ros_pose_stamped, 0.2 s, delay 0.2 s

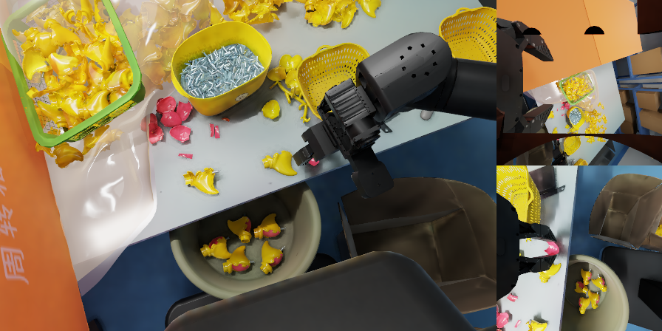R 343 -205 27, 14 -2 -99, -16 99 -4, 37. L 369 343 531, 54 -12 -83, -27 -96 -3, 108. Camera 139 7 753, 29 -9 -95, -30 -95 0
right_pose: {position: {x: 0.3434, y: -0.2046, z: 0.0266}, orientation: {x: -0.084, y: 0.994, z: -0.014, w: 0.069}}
right_gripper: {position: 0.0366}
left_pose: {position: {x: 0.3690, y: 0.3431, z: 0.5309}, orientation: {x: 0.947, y: -0.134, z: 0.291, w: 0.024}}
left_gripper: {position: 0.1078}

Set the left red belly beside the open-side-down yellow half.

right_pose: {position: {x: 0.3445, y: -0.2043, z: 0.0184}, orientation: {x: -0.084, y: 0.994, z: -0.015, w: 0.072}}
right_gripper: {position: 0.0484}
